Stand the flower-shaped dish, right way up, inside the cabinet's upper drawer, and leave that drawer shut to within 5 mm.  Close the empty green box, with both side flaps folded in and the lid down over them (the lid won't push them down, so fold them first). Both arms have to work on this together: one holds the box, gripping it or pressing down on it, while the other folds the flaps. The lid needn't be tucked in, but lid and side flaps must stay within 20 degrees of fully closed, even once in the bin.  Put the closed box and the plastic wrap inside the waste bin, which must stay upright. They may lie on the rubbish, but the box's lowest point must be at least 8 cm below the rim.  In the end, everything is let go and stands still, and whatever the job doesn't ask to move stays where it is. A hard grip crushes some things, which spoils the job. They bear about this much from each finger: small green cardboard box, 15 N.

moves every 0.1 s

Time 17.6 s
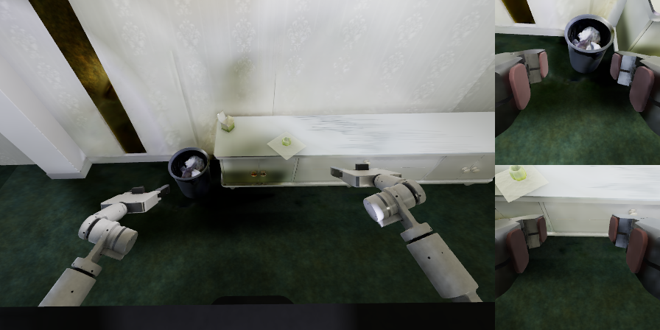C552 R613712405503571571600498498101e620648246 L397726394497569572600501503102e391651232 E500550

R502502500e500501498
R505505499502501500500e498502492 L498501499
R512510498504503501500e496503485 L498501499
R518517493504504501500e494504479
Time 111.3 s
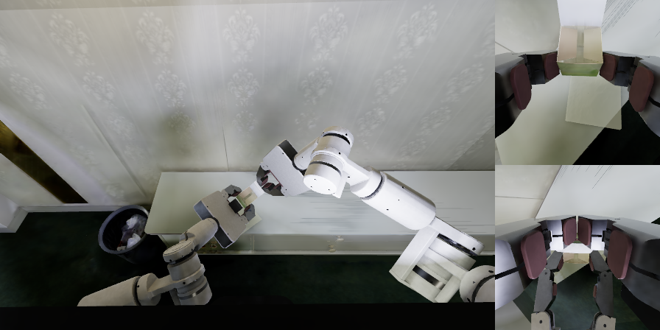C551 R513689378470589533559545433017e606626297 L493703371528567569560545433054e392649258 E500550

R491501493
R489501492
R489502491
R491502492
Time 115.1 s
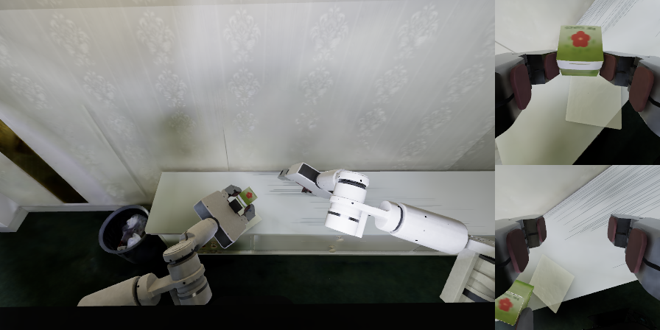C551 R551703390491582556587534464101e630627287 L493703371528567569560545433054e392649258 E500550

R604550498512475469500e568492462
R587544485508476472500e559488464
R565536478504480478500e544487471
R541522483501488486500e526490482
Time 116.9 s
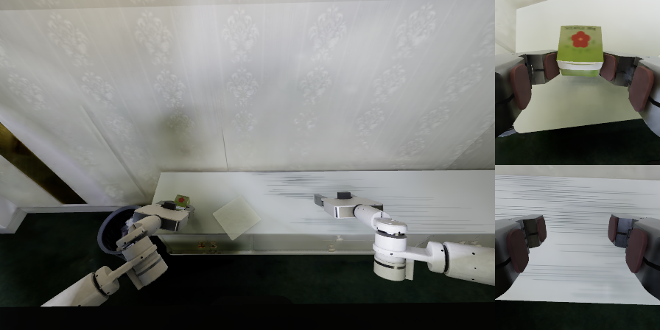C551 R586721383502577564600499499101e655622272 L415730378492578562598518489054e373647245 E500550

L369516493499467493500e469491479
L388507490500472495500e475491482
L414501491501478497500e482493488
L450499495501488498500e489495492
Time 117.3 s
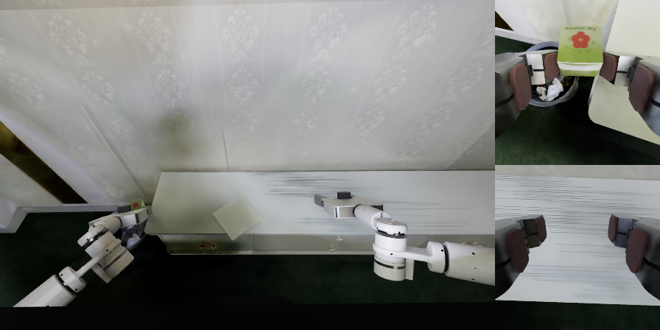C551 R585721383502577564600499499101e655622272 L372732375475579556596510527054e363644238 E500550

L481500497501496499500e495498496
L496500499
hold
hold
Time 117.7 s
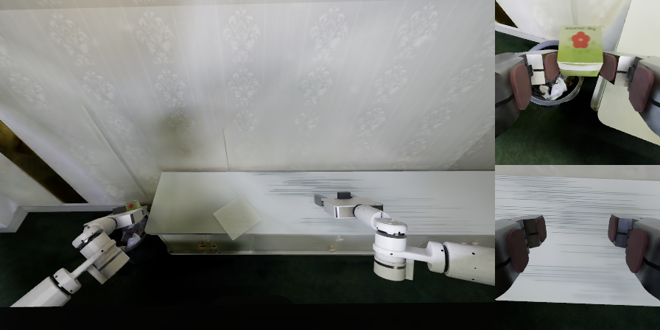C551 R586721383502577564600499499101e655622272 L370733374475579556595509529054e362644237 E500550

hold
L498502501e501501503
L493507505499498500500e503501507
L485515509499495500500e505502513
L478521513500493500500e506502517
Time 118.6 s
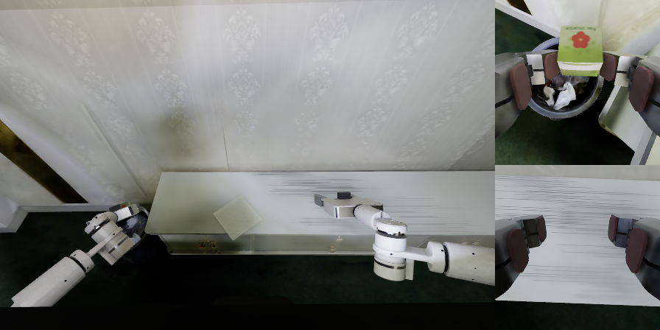C551 R586721383502577564600499499101e655622272 L351750383466581548587508549054e367644251 E500550

L463534509498487497500e512498532
L466535505498486496500e513496532
L470533502499485496500e513495532
L475531498499486496500e512494530
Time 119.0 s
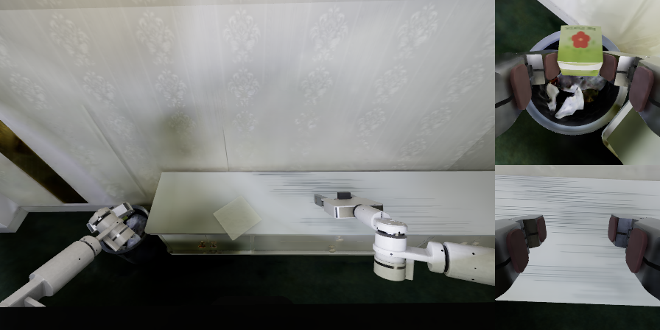C551 R586721383502577564600499499101e655622272 L337765384461584538575505566054e372643264 E500550

L480530494498487495500e511493528
L485526492498488495500e510493526
L490521492499490496500e509493521
L495518492499492497500e508494517
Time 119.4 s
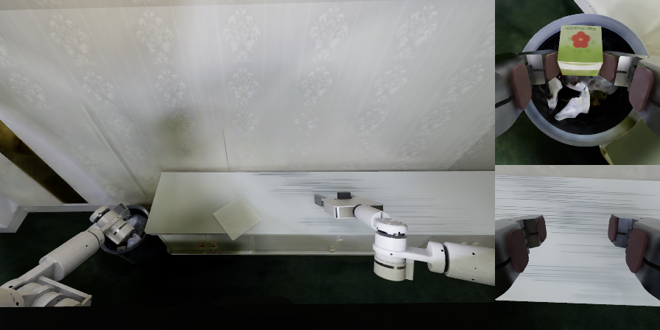C551 R586721383502577564600499499101e655622272 L331776381461587529563502578054e376640274 E500550

L497513493499494497500e506495513
L499507496500497498500e503497507
L499502499e501499503
hold
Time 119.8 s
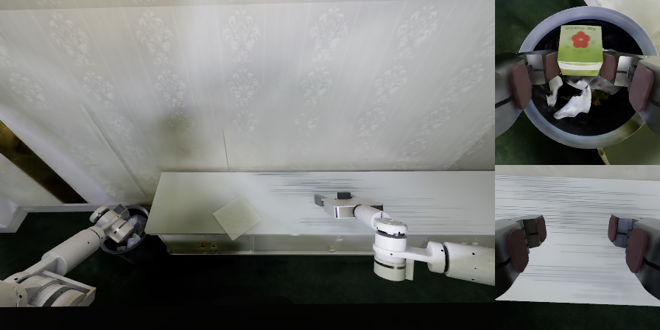C551 R586721383502577564600499499101e655622272 L331779380462588528559500581054e378639277 E500550

hold
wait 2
L499506500
L499512501
L498514499
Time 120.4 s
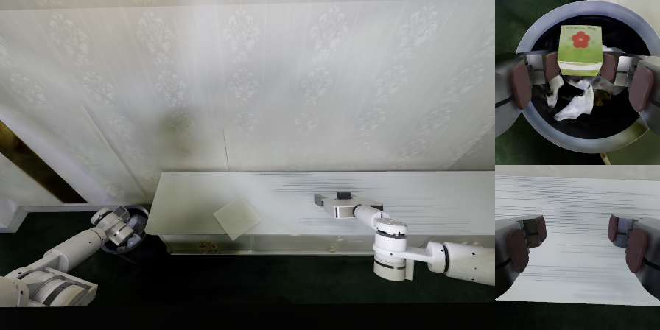C551 R586721383502577564600499499101e655622272 L330783379462588528559500581054e378638280 E500550

L498510499
L498509500
L498512501
L498513500e512475541
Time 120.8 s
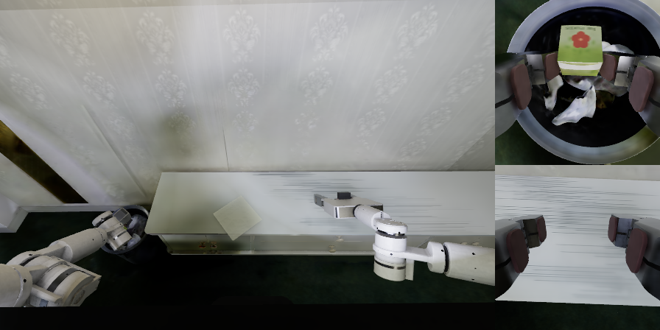C551 R586721383502577564600499499101e655623272 L329788379462588528559500581054e380634287 E500550

L498509501e510484531
L500509500
L498513501
L498515500
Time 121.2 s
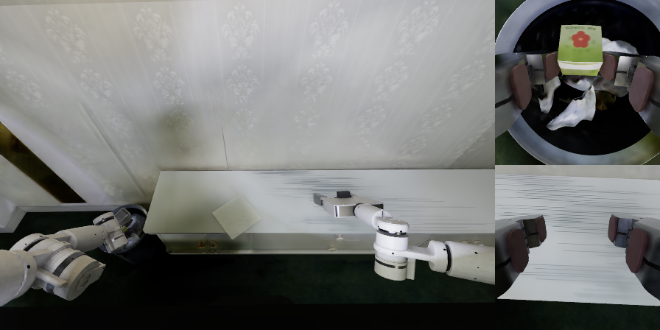C551 R581720382500577564600499501101e654623272 L327790376462588527559500581054e381631291 E500550

L498512500
R500498499 L498511500
R500496499 L498511500
R500496500 L498511500
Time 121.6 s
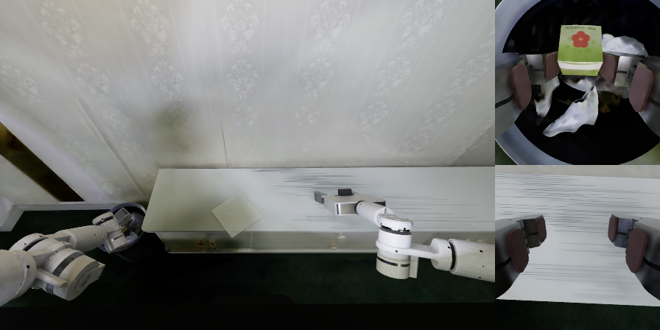C551 R583716379500577564600499501101e657622270 L328790373462588527558500581054e383630288 E500550

R500496500 L498511500
R500495500 L499509500
R500496500 L499508500
R500496499 L498506501
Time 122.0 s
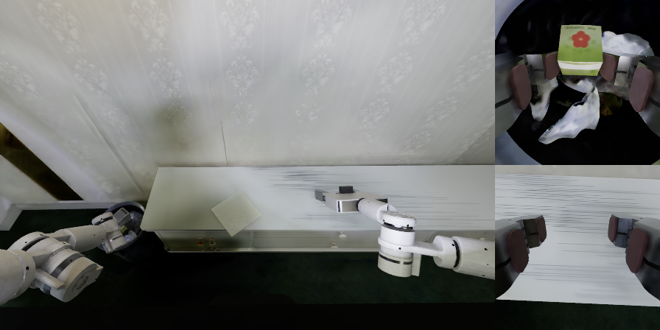C551 R581711382500577564600499501101e655620273 L326788375462588527558500581054e381629291 E500550

R500497499 L499507501
R500496500 L499507500
R499497500 L499507500
R500497500 L499506500
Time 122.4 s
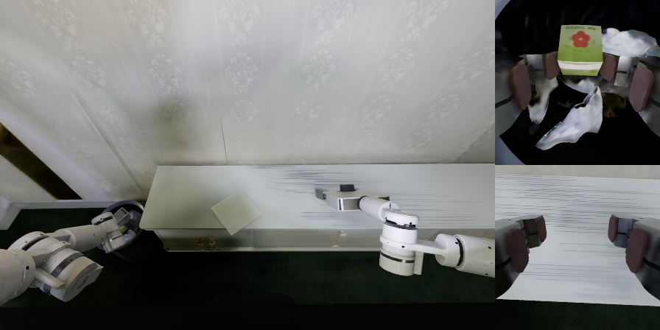C550 R581704384501577564600499500101e655615275 L326784380462588528559500581054e380624295 E500550

R500497500 L500504500
R500497500 L499503500
L499504500
L500505499
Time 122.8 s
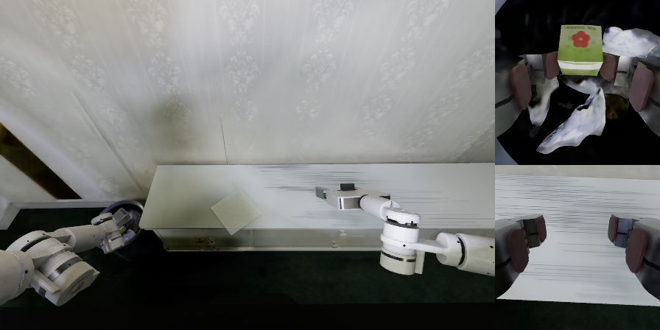C551 R582706382500577564600499501101e656619274 L326789377462588527559500581054e381629293 E500550

L500503501
L500504500
L500503500
L500503500
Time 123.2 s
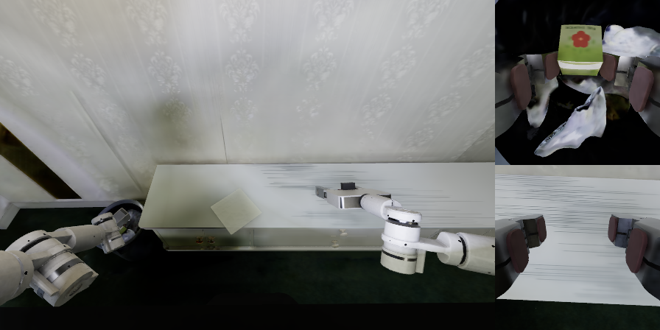C551 R582705382500577564600499501101e656619274 L326789377462588527559500581054e380628294 E500550

L500503500
L499503500
L499503500
L499503500
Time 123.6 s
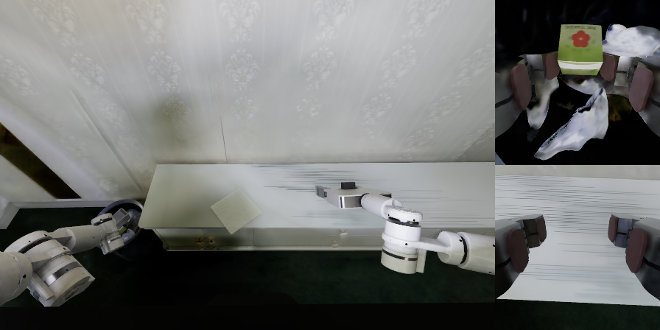C551 R582705382500577564600499501101e656618274 L325789377462588527559500581054e380629293 E500550

L500503500
L500503500
L500503500
L500503500
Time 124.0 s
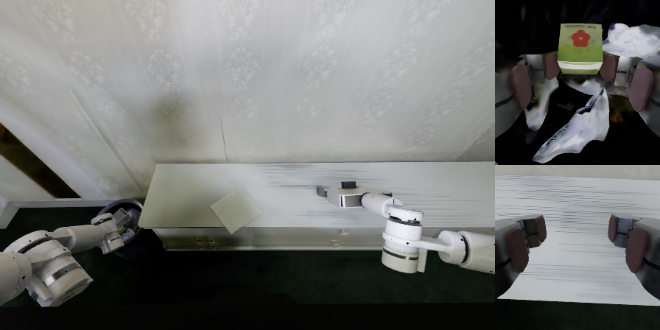C552 R580705379500577564600499501101e654620271 L323790374462588527559500581054e378630290 E500550

L500503500
L499502499
hold
hold
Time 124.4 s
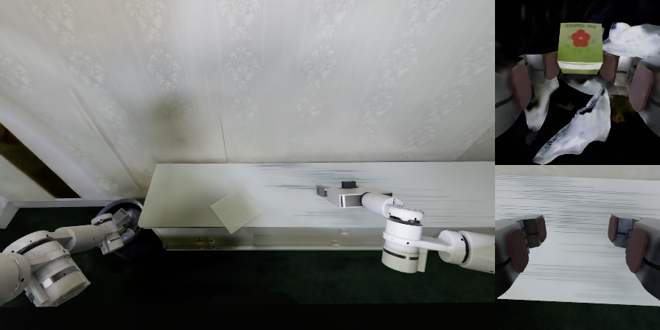C552 R580705379500577564600499501101e654619271 L323791373462588527559501581054e378630290 E500550

hold
hold
hold
L500501500500500500533
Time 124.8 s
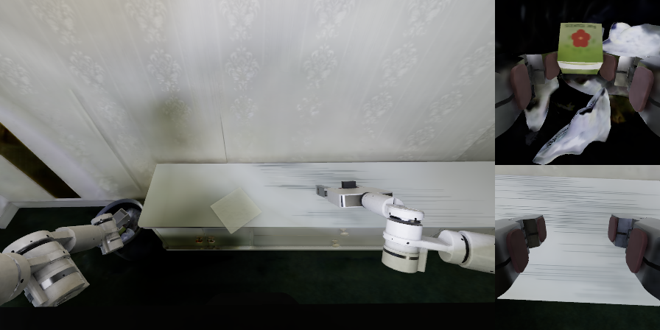C552 R580705379500577564600499501101e654619271 L323791373462588527559501581054e378630290 E500550

L500501500500500500533
L500501500500500500509
hold
hold
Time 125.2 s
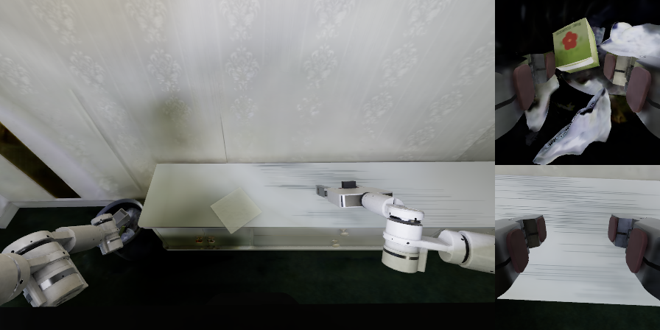C552 R580705379500577564600499501101e654619271 L323791373462588527559500581081e378630290 E500550

hold
hold
hold
hold
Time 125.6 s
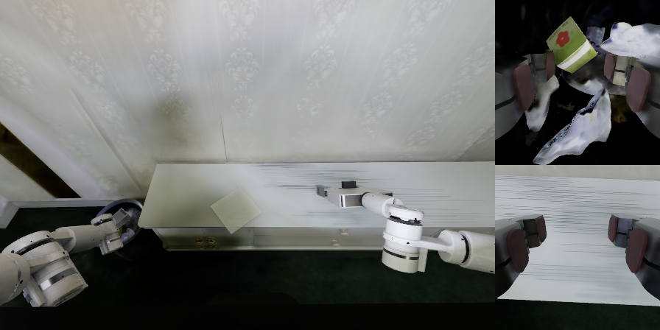C552 R580705379500577564600499501101e654619271 L323791373462588527559500581082e379629291 E500550

hold
L500494500500500500510
L501488500500500500510
L504485501
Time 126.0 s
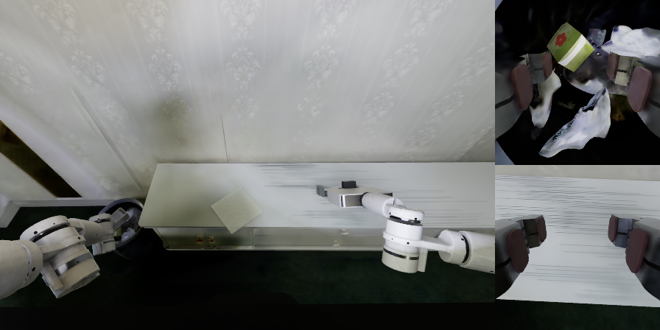C552 R580704379500577564600499501101e654619271 L324789373462589527558499582091e387625297 E500550

L503488503
L503490501500501501506
L503488500500500500509
L503486501e521492507
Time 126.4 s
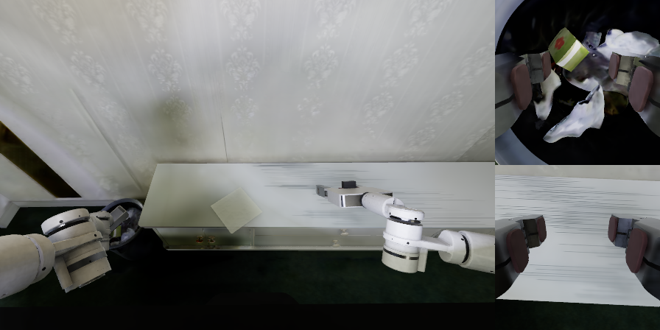C552 R580704379500577564600499501101e654619271 L325783373462588527559500581096e399622301 E500550

L502490501
L502491499500500501508
L505488500500500500508
L506487500
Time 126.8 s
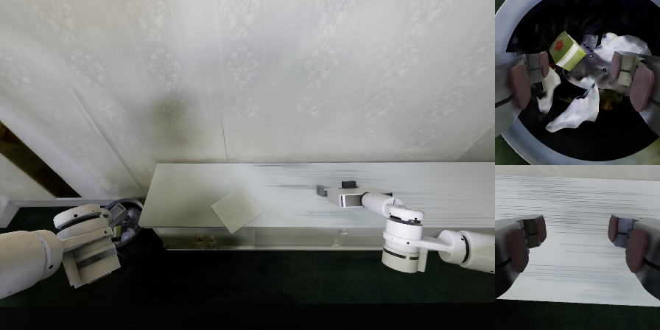C552 R580704379500577564600499501101e654619271 L326778373462588527559500581102e405619302 E500550

L503490501
L502497501
hold
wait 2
L498499502e500500501
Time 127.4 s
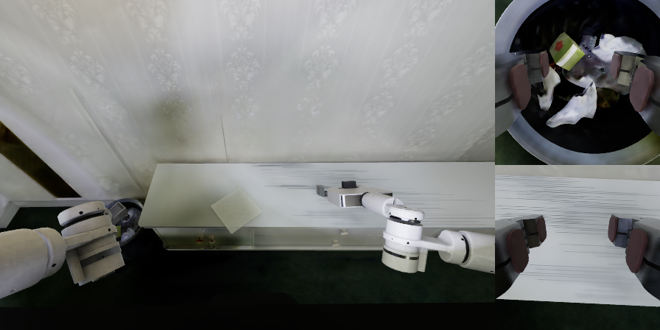C552 R580704379500577564600499501101e654619271 L327776373462589527558500581101e408618303 E500550

L495494508501500502500e499498502
L491488516501501504500e498495504
L488483522502499505500e495493507
L483477526502499506500e494492507
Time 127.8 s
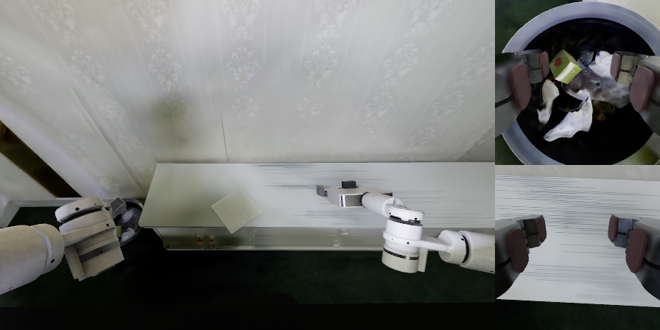C552 R580704379500577564600499501101e654619271 L322770380456585529558503581101e407615305 E500550

L480473527501499506500e491489510
L479469527501497506500e490487511
L480467523500496506500e490486511
L483466518497496506500e489484512
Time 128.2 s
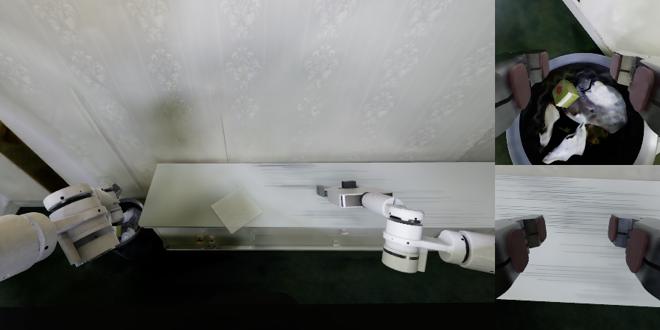C552 R580704379500577564600499501101e654619271 L313758389448581527555508583101e403610309 E500550

L488466512495496504500e488482512
L497468507493496501500e488480512
L505470501491496499500e486479512
L516472498490497496500e486478511
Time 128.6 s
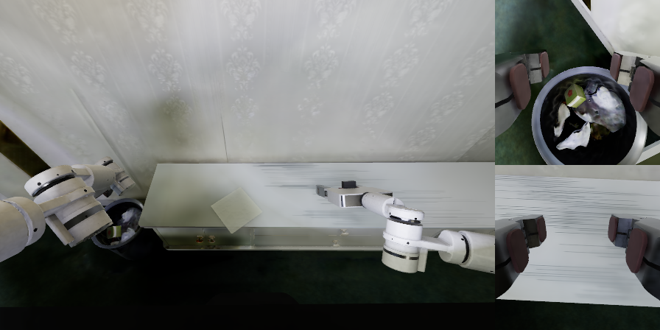C552 R580704379500577564600499501101e654619271 L312743390444582512550522584101e396601315 E500550

L528474496488499492500e486478511
L540473494487501489500e485478510
L550471494487504487500e487476509
L560468494487507484500e487477508
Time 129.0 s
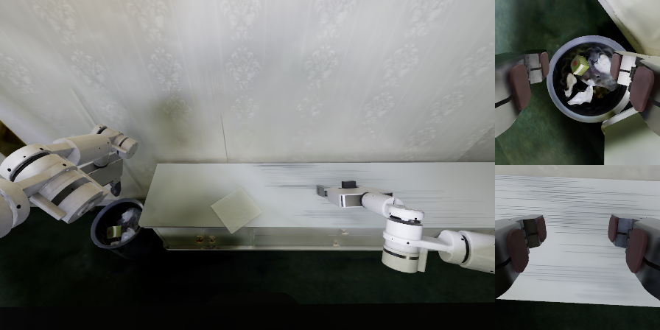C552 R580704379500577564600499501101e654619271 L327733386457590497556530577101e391591319 E500550

L568464495487509482500e487478507
L572461495489511481500e487479507
Re499497499 L567456496490514481500e485478505
Re499494499 L578451493490515478500e481477505
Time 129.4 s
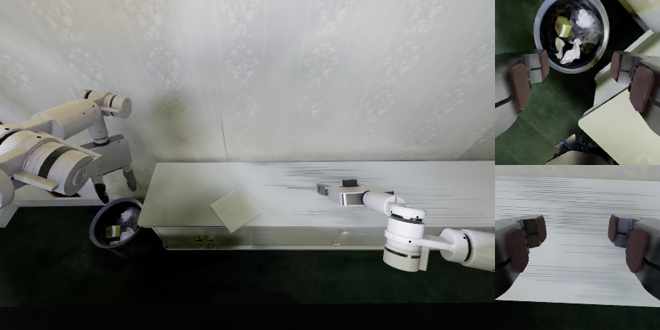C551 R580702383500577564600499501101e655618276 L357713385483597484575523562101e387579323 E500550

Re499496498 L573443488490521479500e481476504
Re498496497 L564441485492522481500e484476502
Re498495497 L554450492496516483500e482481500
R500498499 L540457492497514486500e482478502
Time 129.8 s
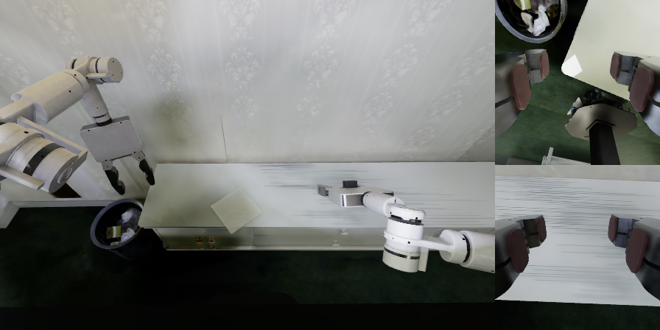C552 R581704379501577564600499500101e655619271 L384693379505597477594504534102e382575322 E500550

L521464492498512491500e489485502
R500502500 L516473496499509494500e494492501
R500502500 L509485497499505497500e496497500
R500503501 L502495500e498500500
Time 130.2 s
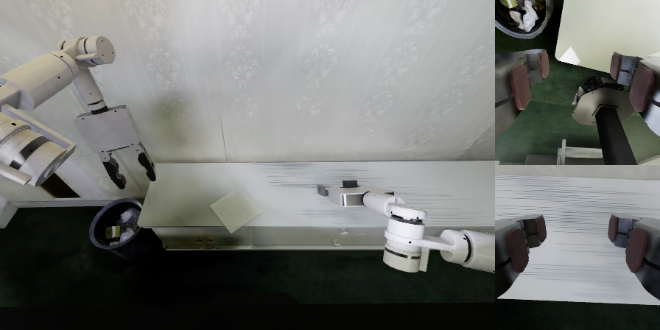C552 R581704379501577564600499500101e655619271 L390682376510596474597496524102e380569323 E500550

hold
Re499492498 L498502501
R500498499e499488498
R501495499 L502497498e490508497
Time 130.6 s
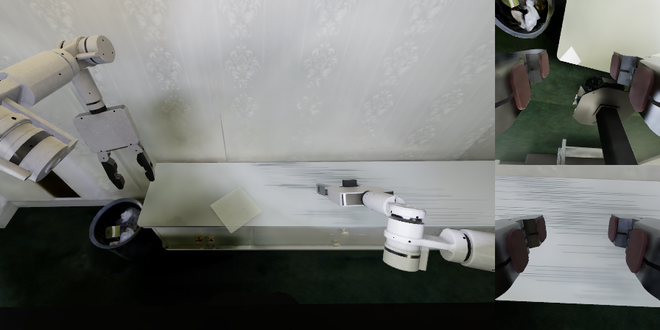C551 R580702383500576564600499501101e655618276 L389681378509596474597497525102e383565325 E500550

R500498500 Le487513496
L500503500
Le496504498
Le494506498
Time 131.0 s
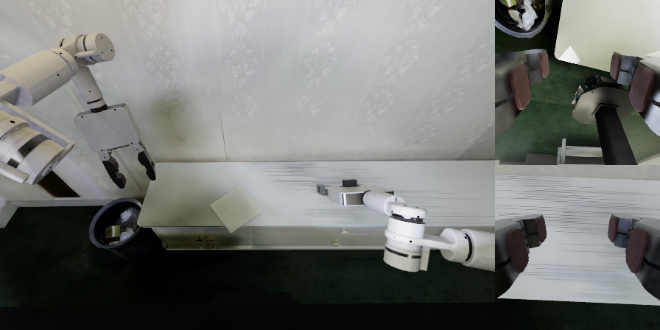C551 R580702382500577564600499501101e655618276 L390680378510596474597496524102e381567325 E500550

Re498495497 L498502501
Re498492497
R501497499 L501496499e490508497
L500499501e488513497
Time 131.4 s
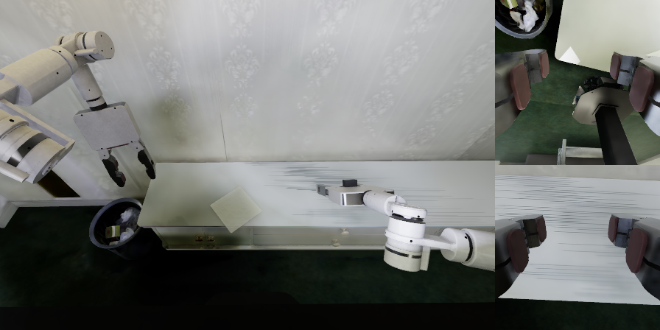C551 R580701382500577564600499501101e655618276 L390679379510596474597497524101e381566325 E500550

R499503501e498497497 L499505501
Re498493496 L500501499e497501498
R501497499 L501495499e489508497
Le494505498
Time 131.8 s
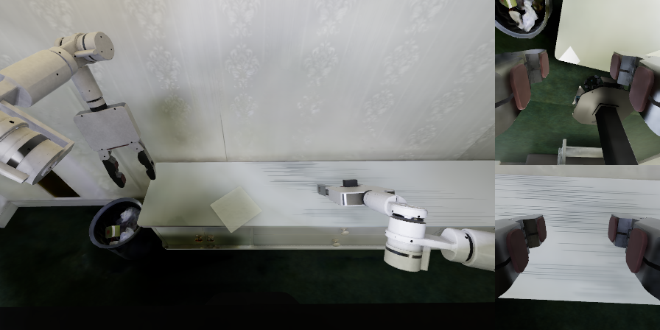C551 R580702382500577564600499501101e655618276 L390680378510596474597496524101e380567325 E500550

R500502501e498495497 L498504501
Re498491497
R501497500 L502495498e488508496
L501498501e487511496
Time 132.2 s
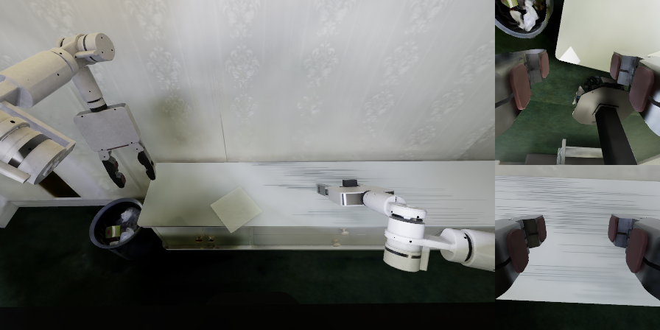C551 R580702383500577564600499501101e655618276 L390680378510596474597497524101e381567325 E500550

L500502502
Le497502499
Le494506498
R499502500e497495496 L499502500e494507497
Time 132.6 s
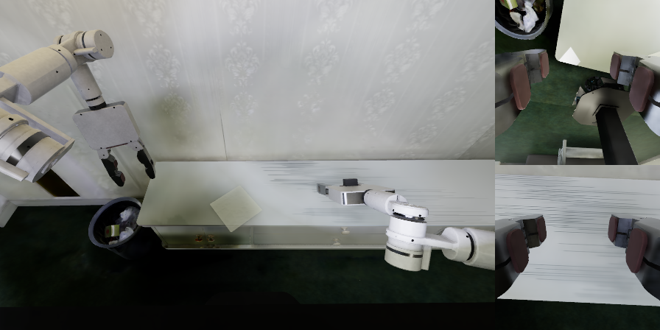C551 R583696377500577564600499501101e659612271 L393674374510596474597497524101e384561321 E500550

Re497491496 Le494502497
R500497499e497492496 L500497499e495499498
R500497500e497493496 L500497500
Re497494496 Le496501498
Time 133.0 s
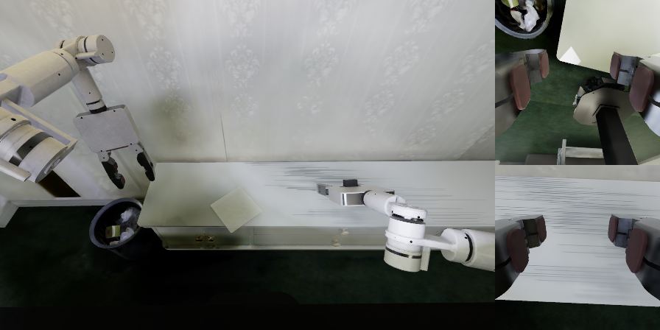C551 R581701383500577564600499501101e656618276 L389681378510596474597497524101e382566325 E500550

R500498500 L501498499e489509497
Le488514497
R500502500 L500503500e495506498
R499504501e498497497 L499504501
